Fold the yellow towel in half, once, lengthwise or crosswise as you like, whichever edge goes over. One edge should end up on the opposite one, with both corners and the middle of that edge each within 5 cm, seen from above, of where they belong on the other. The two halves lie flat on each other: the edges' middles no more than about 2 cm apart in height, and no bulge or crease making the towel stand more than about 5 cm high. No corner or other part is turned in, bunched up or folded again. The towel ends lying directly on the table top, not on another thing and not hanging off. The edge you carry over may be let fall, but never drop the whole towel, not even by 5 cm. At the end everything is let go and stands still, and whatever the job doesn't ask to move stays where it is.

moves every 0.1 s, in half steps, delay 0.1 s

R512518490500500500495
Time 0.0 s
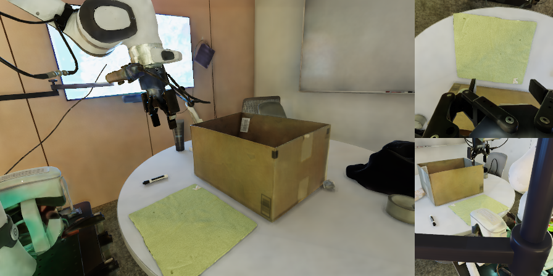C517 R464536393511599501432507573088e362437326

R525536478501500502495
R552572457499502504484
R575602439499500504488
R592626425497500505479
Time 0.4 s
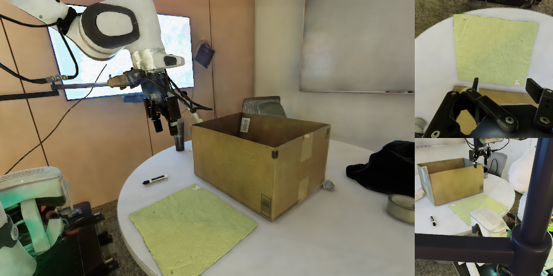C517 R466541390510600502433505574075e366437327

R599638421497500505488
R599642421497500505477
R598642426497498505487
R596642431498498507476
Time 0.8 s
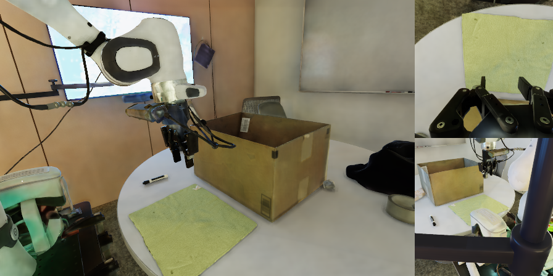C517 R478560379507600501434504575053e380437334

R598640436498500507486
R597644443500500506486
R596648445500500506494
R586650453500500506500
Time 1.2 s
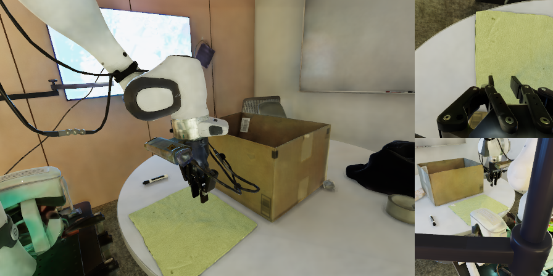C517 R488580368503600500435502576033e399441342

R579648459500500506500
R562622477
R550596491
R537558503
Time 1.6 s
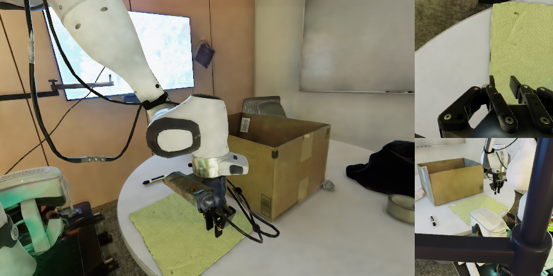C517 R495600361499600499435501576032e417450349

R528528508
R523508507
R521498506
R518498503
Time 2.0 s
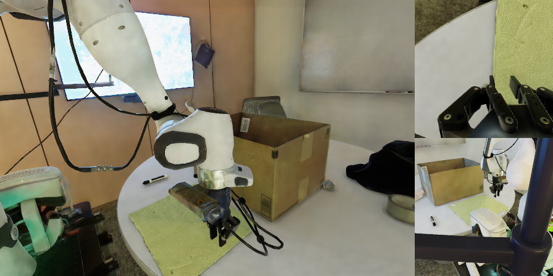C517 R497605361499600498435501576032e422454351

R516498504
R513500502
R509502501
R504504501
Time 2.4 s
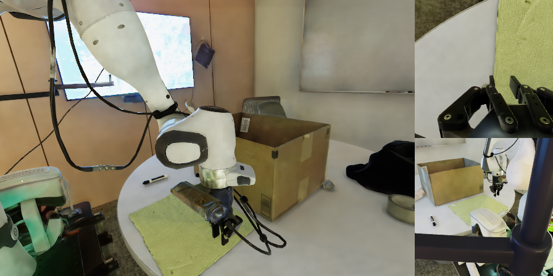C517 R499605361500600500435500576032e423454350

R503504501
hold
hold
hold
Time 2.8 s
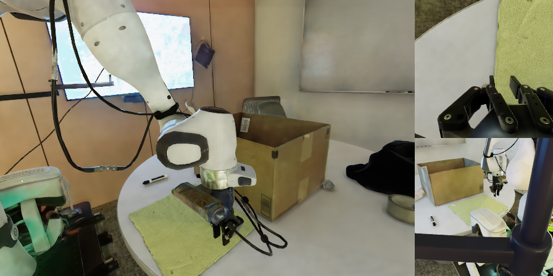C517 R500605362500600500435500576032e423455350

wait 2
R500516500
R503532501
R503548503
R505558503
R507556502
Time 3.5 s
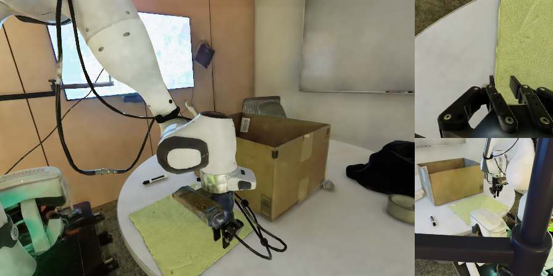C517 R499609362500600500435500576032e425456351

R506550500
R506538500
R506526500
R506514500500500500468
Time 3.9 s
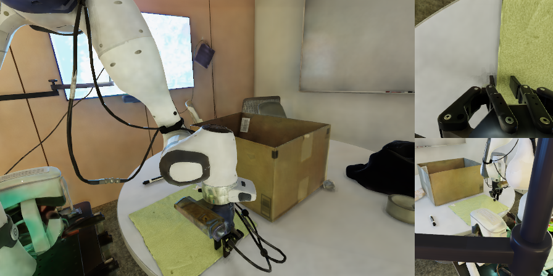C517 R500616362500600500435500576032e430461352

R504508501500500500468
R502508499501500502472
R499510498501500502482
R496496499496500501491
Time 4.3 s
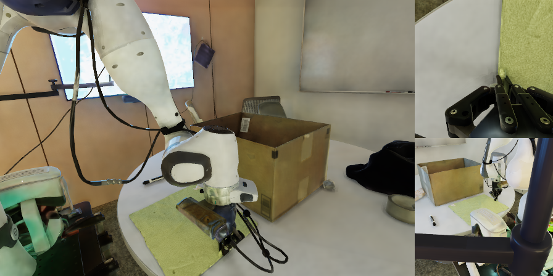C517 R501616362500600500435500576009e430462352

R496478499494500500491
R493450504488500495491
R488422508483500493491
R483408512482502491491
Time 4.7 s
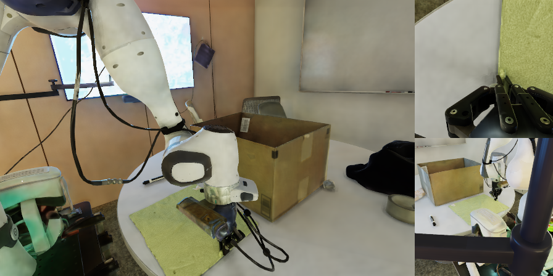C517 R502615362502600498434502575009e429461354

R471404515483502493491
R464426507487504498491
R463448497492504500491
R467468489494504502491
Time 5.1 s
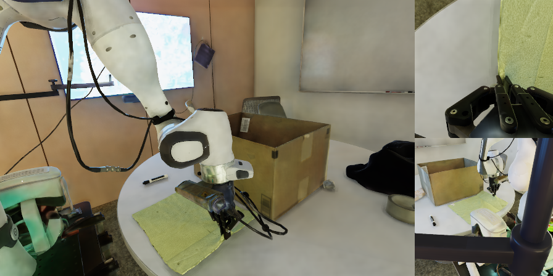C517 R503606366507599493434510575009e423456358

R472478484494504502491
R474482485494504502491
R476480489494502502491
R477480494
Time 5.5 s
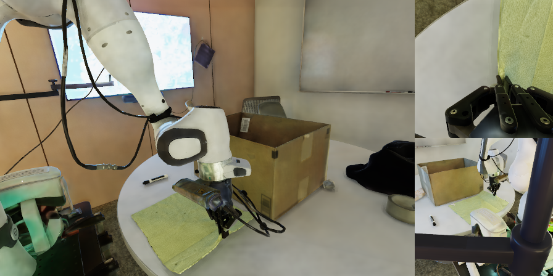C517 R501605365507599491435511575009e421455357

R483484499
R489488499
R497496499
hold
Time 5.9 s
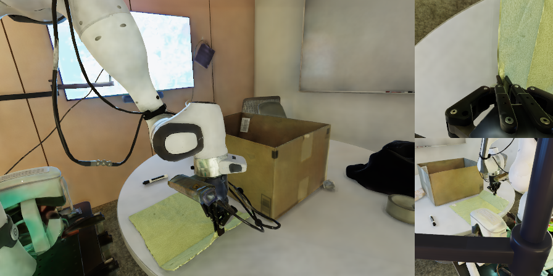C517 R498602365506599490435512575009e418453357

R504506499
R504506499
R504506501
R504506501
R504506501
R504506501
R504506501
R504506501
R506504500
R506502500
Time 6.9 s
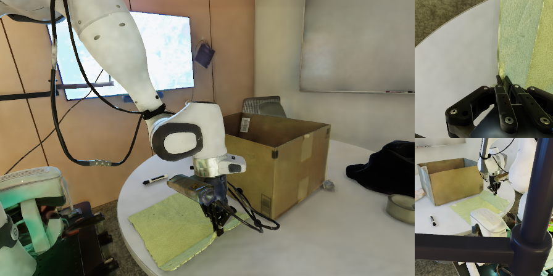C517 R498602364506599490435512575009e418453357

R504486507497500497491
R499472511494500494491
R484438528484502488491
R467408544476502482491
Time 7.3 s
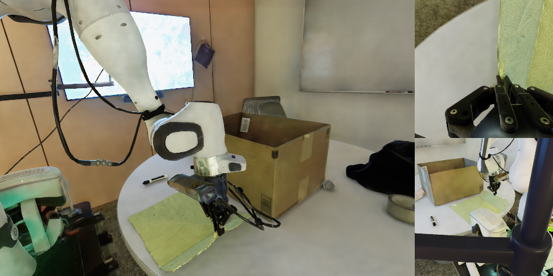C517 R499601364508599487435515574009e416452358

R442384570468504477491
R418374588464504471491
R399386598463506468491
R389400601463506468491
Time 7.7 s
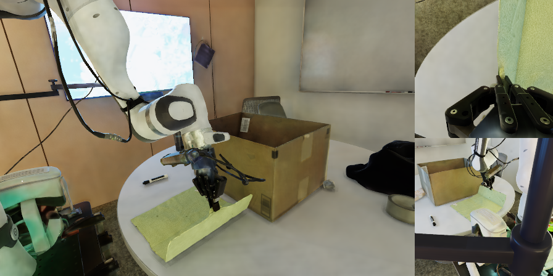C517 R495587375521592468438538569009e405447362

R387426602463506468491
R390444603463506468491
R397468607460504466491
R403484612458504465491
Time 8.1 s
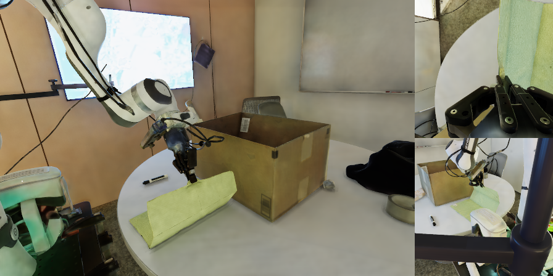C517 R479576392535579450448561560009e393444364

R412508613458504465491
R416530614458504465491
R420558613462506472491
R419580611468508478491
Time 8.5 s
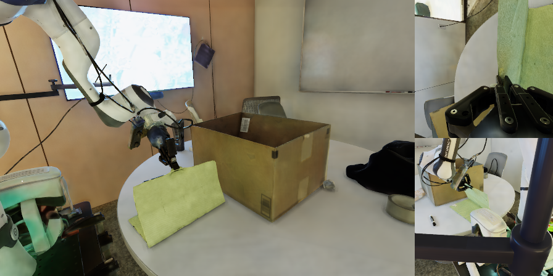C517 R464574409548561436460580546009e386451378

R424600601476510484491
R430612593484512488491
R442620577494512495491
R451622563503512503491
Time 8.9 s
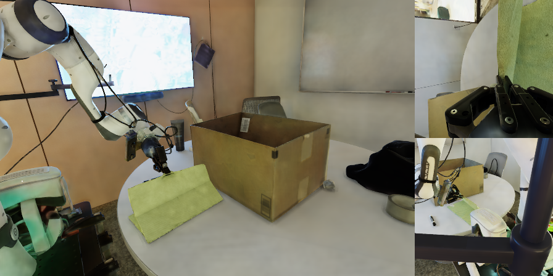C517 R453588424553548430469587537009e381466397

R462610545509510508491
R469598535514510512491
R476578524516510512491
R482562516514510512491
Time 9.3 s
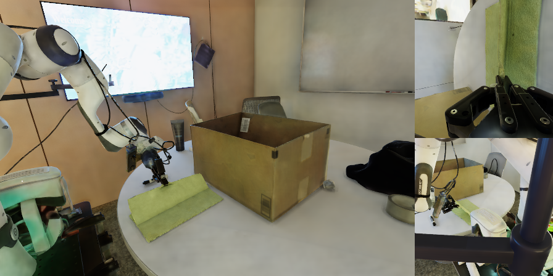C517 R449602430552550431470587540009e380478405

R486540509512508511491
R485528505508508512491
R484520503507508510491
R482518503505508511491
